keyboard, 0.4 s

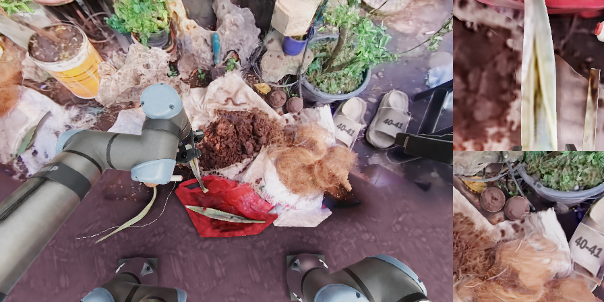R 347 301 104, -1 86 50, 100 1 0, 88. L -139 626 184, -4 100 0, -96 -4 -29, 32. Camera 735, 0 97 25, 100 0 0

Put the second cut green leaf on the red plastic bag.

L> a4 f28 w9 q1 z8
